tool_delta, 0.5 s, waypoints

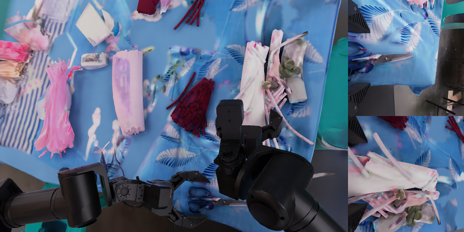R -78 693 161, 5 77 64, 100 0 -8, 102. L -210 705 -73, 64 77 -8, -12 -1 -99, 88. Camera 720, -39 89 22, 92 40 0

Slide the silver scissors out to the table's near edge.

R538511440500501499499 L531502448500500500499
